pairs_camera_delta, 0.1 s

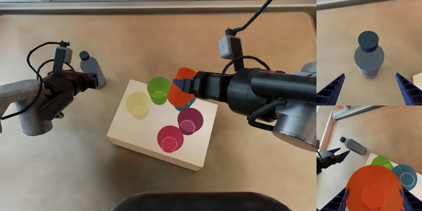R 76 -60 560, -53 -27 80, 83 -1 55, 78. L -260 -113 772, 12 -46 88, 99 15 -6, 88. Camera 850, 0 -38 -93

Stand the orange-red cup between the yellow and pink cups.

R: position x=-24 y=+28 z=-23 rotation rx=+6.5 ry=+0.4 rz=-8.8 grip=-41 | L: position x=+0 y=+0 z=+0 grip=+1
